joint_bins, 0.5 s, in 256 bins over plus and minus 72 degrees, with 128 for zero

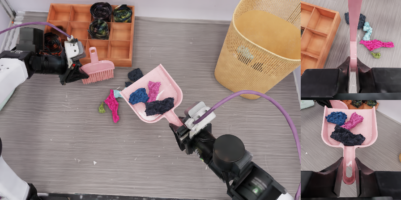R joints 45 43 33 -5 6 -1, 226 -100 222, 74 62 -26, 65 -76 5, 25. L joints 0 107 76 -30 52 56, 418 188 115, 30 -79 -54, -94 -35 -1, 10. Camera 4 -33 863, 40 1 -92, 5 -100 2

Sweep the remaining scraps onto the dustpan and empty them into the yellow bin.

110 140 167 108 137 131 0 128 128 128 128 128 128 0
